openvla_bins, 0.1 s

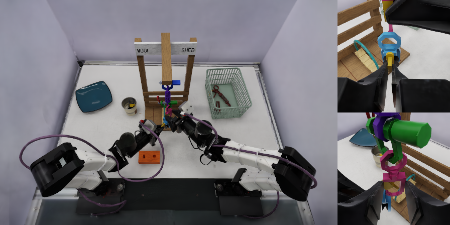R 8 8 849, -67 -62 40, 74 -59 33, 33. L -34 67 902, 71 -59 39, 71 61 -36, 6. Camera 956, 1 -51 -86

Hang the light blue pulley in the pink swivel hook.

128 128 128 128 128 128 0 128 128 128 128 128 128 0
